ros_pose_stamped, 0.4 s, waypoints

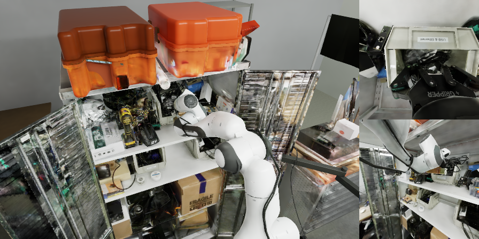R 862 -59 112, 81 -13 -58, 16 99 0, 52. Camera -259 491 868, 73 -38 -56, -46 -89 0
pose: {position: {x: 0.8624, y: -0.0589, z: 0.1121}, orientation: {x: 0.070, y: 0.885, z: -0.037, w: 0.459}}
gripper: {position: 0.0521}

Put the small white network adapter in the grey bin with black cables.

pose: {position: {x: 0.7758, y: -0.0454, z: 0.1806}, orientation: {x: 0.070, y: 0.889, z: -0.035, w: 0.451}}
gripper: {position: 0.0518}
